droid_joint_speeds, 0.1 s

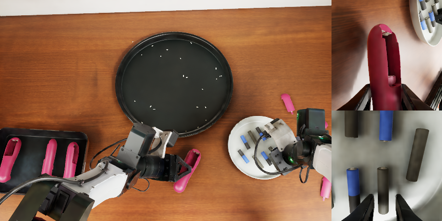R joints -6 87 35 -29 -7 -35, 250 -250 18, 19 11 -98, 51 -86 0, 22. L joints -27 91 27 6 39 -29, 210 17 47, 7 -76 -65, -21 -65 73, 30. Camera 29 37 925, 37 3 -93, 0 -100 -3

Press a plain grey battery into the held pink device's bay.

[0.00, 0.00, 0.00, 0.00, 0.00, 0.00, 0.77, 0.02, 0.22, 0.02, 0.43, 0.00, 0.01, 0.80]
